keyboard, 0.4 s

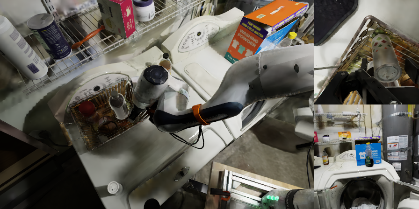R -100 698 366, -29 95 14, -42 0 -91, 58. Camera 782, 0 86 51, 100 0 0

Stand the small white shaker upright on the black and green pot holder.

> f1 x1
